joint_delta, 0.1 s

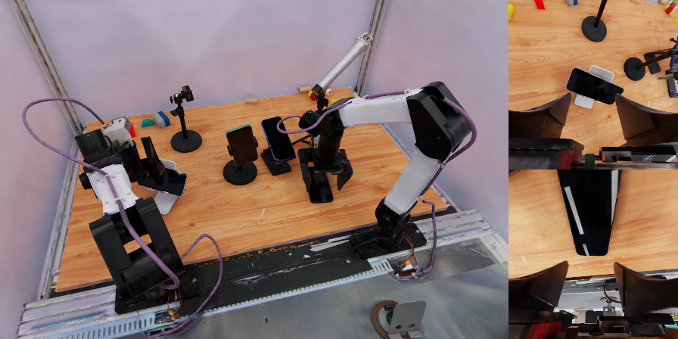R joints 29 85 52 -53 3 39, 193 -188 55, 10 -1 -100, -18 -98 0, 85. L joints 19 54 36 -20 35 5, 280 300 155, 80 -33 -51, -21 -94 28, 85. Camera -403 163 779, 69 -16 -70, -23 -97 0

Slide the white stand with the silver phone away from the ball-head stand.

R500500500500500500499 L555496445416552748501
